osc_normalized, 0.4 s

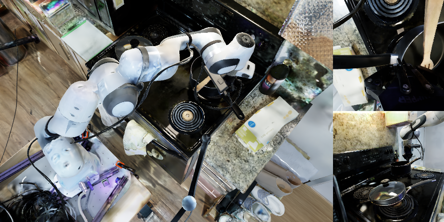R 689 -261 166, 0 4 -100, 35 94 4, 5. Camera 73 -473 1190, 31 28 -91, 68 -73 0

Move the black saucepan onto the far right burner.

[-0.002, 0.001, -0.003, -0.001, -0.002, 0.008, 1.00]
